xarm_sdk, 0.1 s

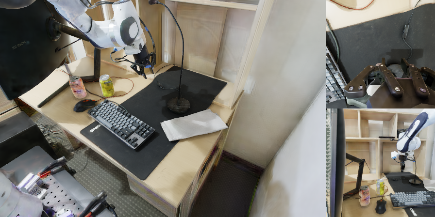R 713 78 167, 25 -10 -96, 92 -29 27, 43. Camera 96 -457 623, 62 44 -65, 58 -81 0
arm.set_servo_cartesian([713.1, 78.5, 166.8, 164.4, 1.0, 72.4])
arm.set_gripper_position(411)

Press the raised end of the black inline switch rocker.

arm.set_servo_cartesian([759.1, 92.8, 144.2, 161.5, 0.3, 66.8])
arm.set_gripper_position(401)
